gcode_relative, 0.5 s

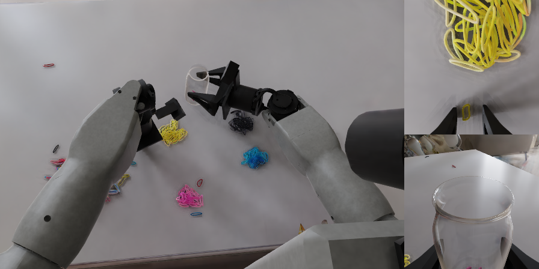R 599 77 57, 42 89 -18, 91 -42 0, 54. L 478 213 12, 0 0 -100, -90 -43 0, 23. Camera 98 165 938, 39 -10 -92, -7 -99 7

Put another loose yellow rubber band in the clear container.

T1 G91 G1 X0.0 Y0.0 Z0.0 A0.0 B0.0 C0.0 S49.8
T2 G91 G1 X4.1 Y2.4 Z-0.3 A-0.2 B-0.3 C0.2 S16.4
